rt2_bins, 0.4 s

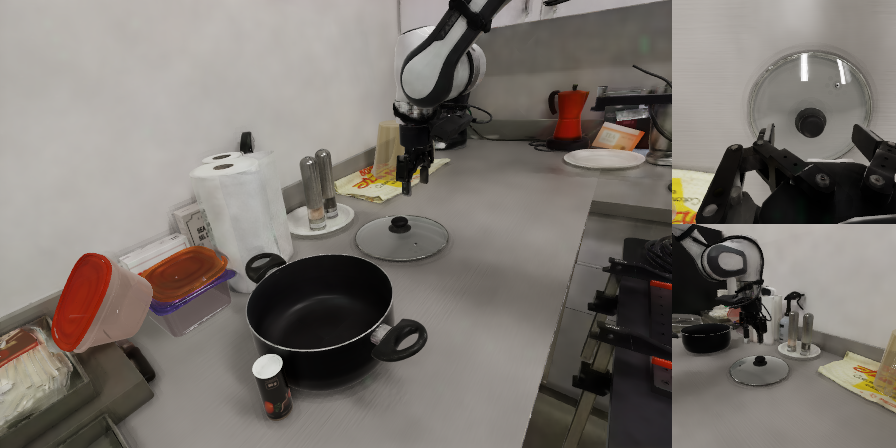R 602 -98 139, 2 -2 -100, 1 100 -2, 84. Camera 254 591 437, 60 -67 -44, -77 -62 -12

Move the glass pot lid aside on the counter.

0 138 132 117 128 128 128 0
